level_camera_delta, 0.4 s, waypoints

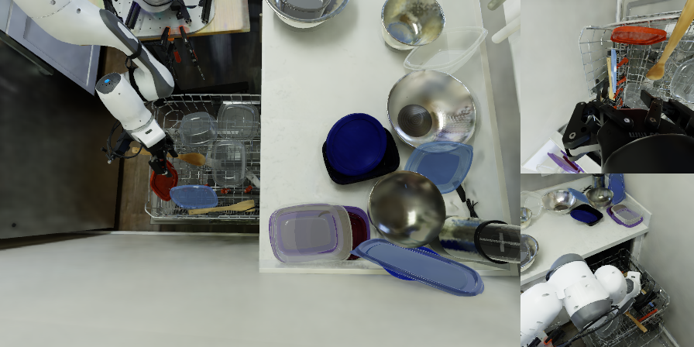R -313 875 162, 22 85 -49, 1 50 87, 87. Camera 752, 0 99 15, 100 0 0

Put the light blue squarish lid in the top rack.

R500501499500500500501
